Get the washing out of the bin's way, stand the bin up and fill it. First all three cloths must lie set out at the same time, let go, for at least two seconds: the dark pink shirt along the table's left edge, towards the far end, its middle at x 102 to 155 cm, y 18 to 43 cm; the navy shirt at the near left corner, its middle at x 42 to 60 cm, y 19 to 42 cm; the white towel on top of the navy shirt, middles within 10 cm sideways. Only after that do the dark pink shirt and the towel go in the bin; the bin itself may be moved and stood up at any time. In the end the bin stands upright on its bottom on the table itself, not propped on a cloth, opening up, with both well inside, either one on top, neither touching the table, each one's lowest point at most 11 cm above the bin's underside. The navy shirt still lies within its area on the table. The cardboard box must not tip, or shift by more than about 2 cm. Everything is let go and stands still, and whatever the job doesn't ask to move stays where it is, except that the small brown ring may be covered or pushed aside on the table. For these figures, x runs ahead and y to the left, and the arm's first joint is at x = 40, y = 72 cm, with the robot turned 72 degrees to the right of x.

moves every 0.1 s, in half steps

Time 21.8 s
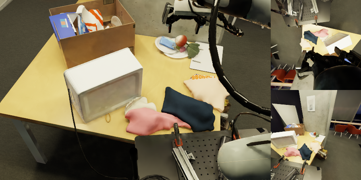C548 R538633433497599515400497502088e578570310

R475516502501490496500
R452530503504482493500
R429546505505472489500
R422554508508468485500
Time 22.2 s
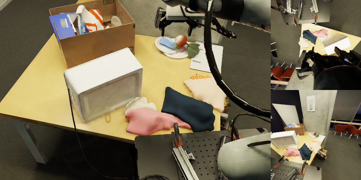C548 R531637433499599515400500495088e578569311

R422558510508464485500
R446540510505474489500
R448540510505472489500
R446540512505472489500
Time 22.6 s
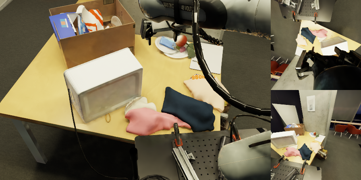C548 R521644434502598518402506482088e576569316

R433544513507466487500
R446536510507474489500
R442538511505472489500
R438540512505470489500
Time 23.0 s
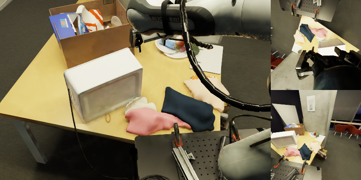C548 R511651434505598521405512470088e574569321

R427544513507466487500
R441532515504474491500
R437534516504472491500
R432534519505472489500
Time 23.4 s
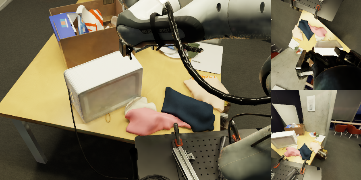C548 R503657434507597523410517459088e572569326

R421540520507468487500
R435532515504474491500
R430534516504476491500
R428536518504474491500
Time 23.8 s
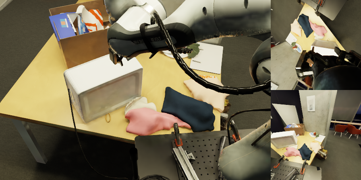C548 R493663434510596527420524445088e569570334

R417540519507472489500
R430532516504478493500
R428536518504478493500
R424538519504476491500
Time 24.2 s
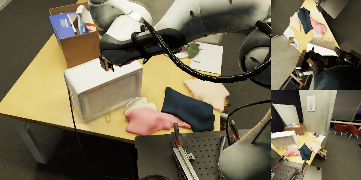C548 R484669435511594531429529436088e566572342

R415542519506474491500
R428534516504480493500
R426536515504480493500
R424538519506478491500
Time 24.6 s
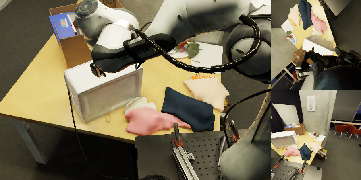C548 R473675436511593534440534428088e561575351

R415542519507474489500
R433534515504480491500
R431538514504480491500
R430538518505478489500
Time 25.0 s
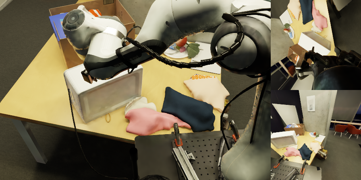C548 R463682436510592538451538422088e556580358

R422542518505474487500
R437532516505480489500
R434536517505478487500
R433538521506474485500
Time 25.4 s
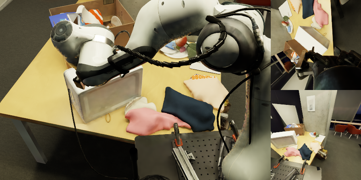C548 R453688436509591542462542418088e550586364

R425542523506470483500
R440534520506476485500
R437538524506476485500
R434542527506472483500
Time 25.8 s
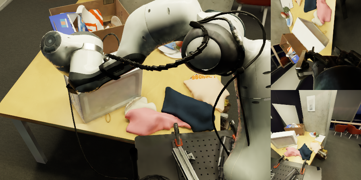C548 R443694437508589545475545414088e543593369

R427548530506468483500
R422556533507466481500
R423564537509466481500
R427562540509466481500
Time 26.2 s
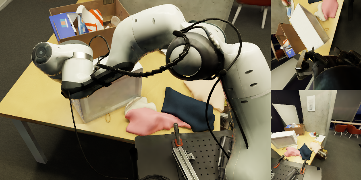C548 R434701439507588548490548413088e536600372

R430566543509466481500
R433568548509464481500
R435566548509466481500
R438570553510464484500
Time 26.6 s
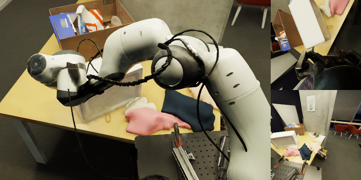C548 R425713443505585552511551415088e528613374

R439572555510464484500
R441572558510464486500
R447572559510466486500
R453566559509468488500
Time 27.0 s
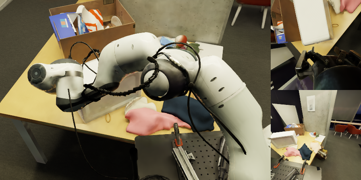C548 R419724449503584555528552419088e523625376

R458556554509472490500
R464546547508476492500
R470532540508480494500
R473524535508482494500
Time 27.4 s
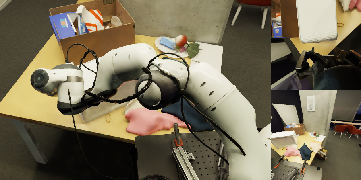C548 R416731453501583556538552423088e520635376

R476518529507484496500
R479514528507486496500
R483514527507488498500
R484514525507490498500
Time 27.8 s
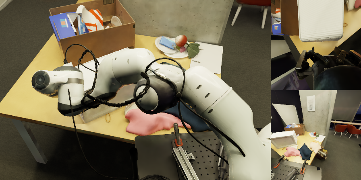C548 R414734456499582557543552426088e519640376

R486514523507490498500
R486512523505490495500
R487508520505490497500
R488502518505492497500
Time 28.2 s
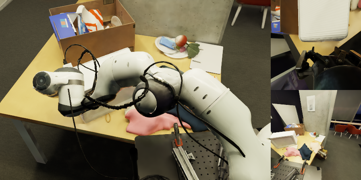C548 R414737458498582557546551428088e518643376

R488500514504494499500
R491498512504496499500
R491498510504496499500
R492498508504496499500
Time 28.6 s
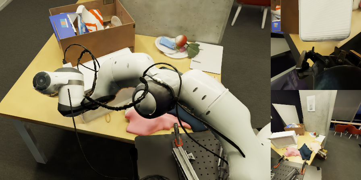C548 R413737458498582557546552428088e518644376

R494498507
R497500505
hold
hold
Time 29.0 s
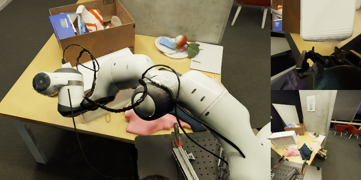C548 R412737459497581559548553430088e517645375

hold
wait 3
R511498507
R523498514
R534496521
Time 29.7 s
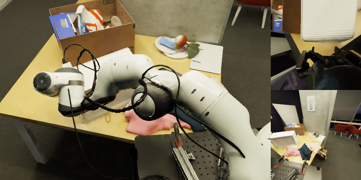C548 R413737460497580559548553430088e518645376

R543496525
R557496526498498500500
R566492524
R583490524499494498500
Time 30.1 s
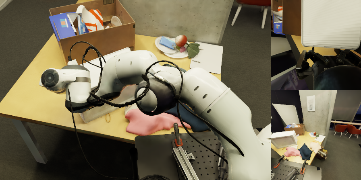C548 R418737466495581559548554431088e521643379

R597488525499494498500
R612488529499494496500
R622488531499496496500
R601488516
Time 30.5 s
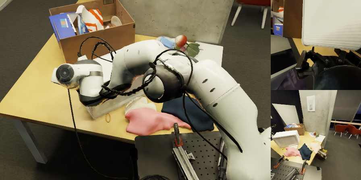C548 R428738473493580559552554433088e527636384

R602488514499498498500
R600486512499496498500
R583488506
R592488512
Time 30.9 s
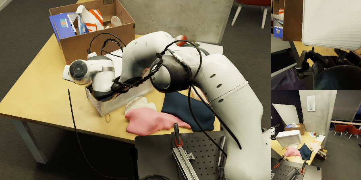C548 R438737477491581559554553435088e533631388

R591488516499500498500
R578488510
R575488512
R568488510
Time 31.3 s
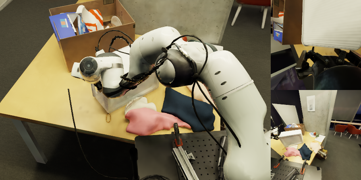C548 R446738481491581558554553435088e537628390

R562488509
R556488505
R547488501
R544488498
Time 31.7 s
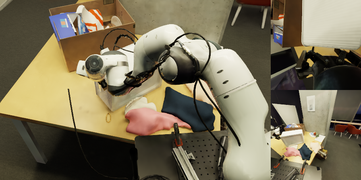C548 R451737484491581558554553435088e539627391

R540488497
R540488497
R541488500
R543488500
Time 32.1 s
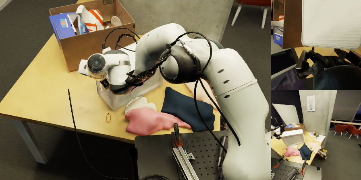C548 R453737486491581559554553435088e540626391

R539488499
R534488496
R529488492
R525488490
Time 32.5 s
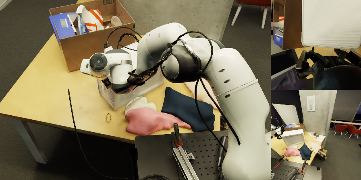C548 R455737487491581559553553435088e541626392

R526490488
R523490489
R519494488
R513500489
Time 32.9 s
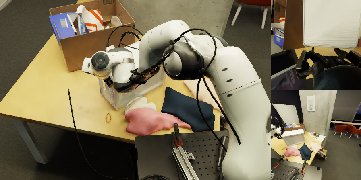C548 R458735486492581559554553435088e543623391

R504504491
R499506494
R497506497
R494504501
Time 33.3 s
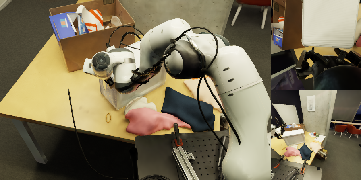C548 R459736485492581558555552435088e543622391

R491502502
R491502502
R491502502
R491502502
R491502502
R491502502
R493502502
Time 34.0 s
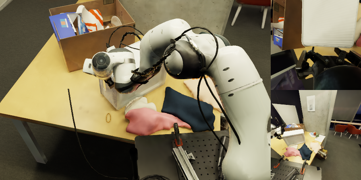C548 R458736485492581558555552434088e543622391

R493502502
R495502503
R497504503
R499504504
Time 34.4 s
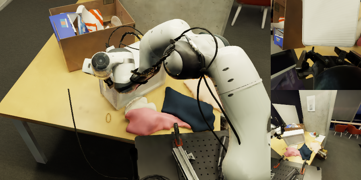C548 R458736485492581558554553434088e543622391

R501504502
hold
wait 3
R496490474
R492482447
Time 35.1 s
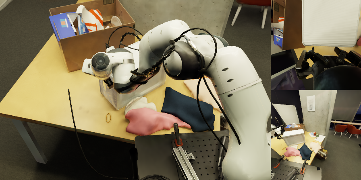C548 R457736485492581558554553434088e542622391

R499476419495502503500
R512468400491506504500
R526462393489508503500
R552462395480514506500
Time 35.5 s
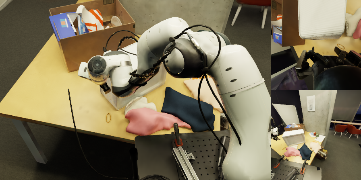C548 R454734474490583556551552432088e543617388

R572466396471520509500
R571474418473518508500
R580476423469518511500
R583480421464520514500
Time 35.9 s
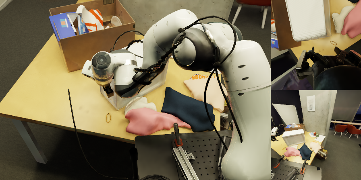C548 R461732465491588546541545421088e548608387

R590484415459522515500
R597484414457522514500
R578484432469514511500
R580488439471512509500
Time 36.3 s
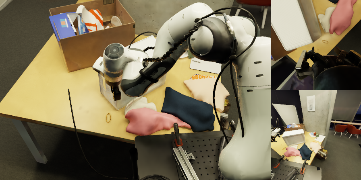C548 R472732457491595530527532409088e558603387

R586492442473512508500
R585494444474512506500
R596496453474512504500
R600500460477510501500
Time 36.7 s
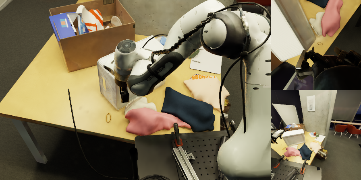C548 R483733452490598519518520404088e565600387

R607502464478510499500
R581498470484506498500
R582500475485506494500
R586502477485504492500
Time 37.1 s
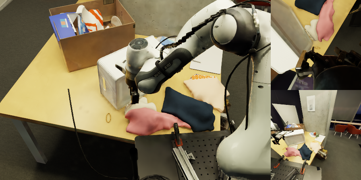C548 R494736450491599512513513402088e572599388

R597506480486504490500
R576500481489502493500
R578508484489502493500
R582516485489502493500
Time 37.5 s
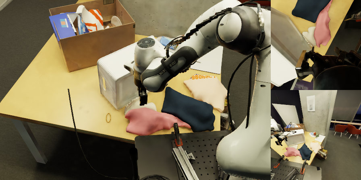C548 R504739450496600506509507401088e576599388

R590524487487504493500
R571518488491502496500
R562530490492500498500
R550536489494498499500
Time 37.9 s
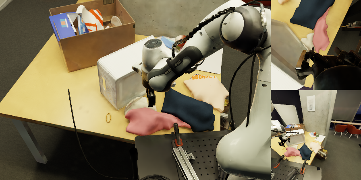C548 R515743450500600502506502400088e579599389

R546542490
R539540493
R530532497
R522526501501496502500
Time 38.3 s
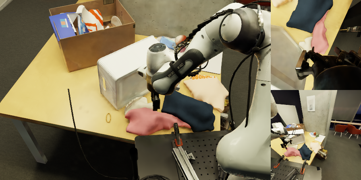C548 R521749449501600499505499400088e580602391

R518522502
R514518503501494502500
R511516505501494502500
R509516506503494503500
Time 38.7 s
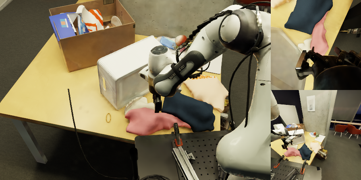C548 R523752448502600498505498400088e580603392

R508516510503494505500
R508516510503494505500
R506510510503494503500
R504506509503494503500
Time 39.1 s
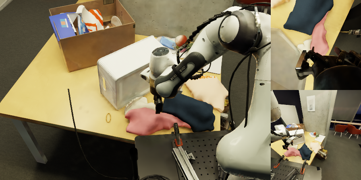C548 R525754449501600498505498400088e581605393

R502502509503494503500
R500500508503494503500
R501500506503494503500
R501500506503494503500
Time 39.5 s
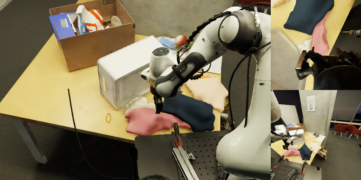C548 R525755449501600499506499400088e581605393

R501500504
hold
hold
hold
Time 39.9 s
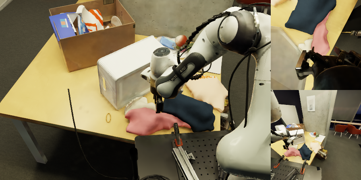C548 R525755450500600500508500400088e580605393

R501498496
R501498496
R503498497
R503498497
R503498497
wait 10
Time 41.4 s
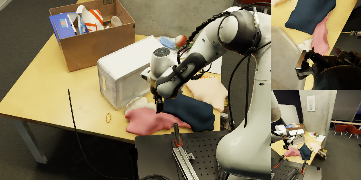C548 R525755450500600500508500400088e580605393

hold
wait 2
R498530501
R497560503
R493588504
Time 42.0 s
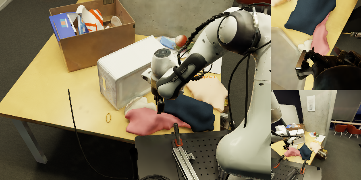C548 R526757449500600500508500400088e580606394

R486610507
R481616512
R479620518
R479622520
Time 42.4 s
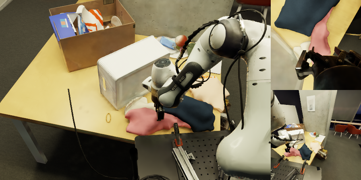C548 R526768448500600499509499400088e578614398

R481596520
R481588518
R483580519
R465562510504506501500
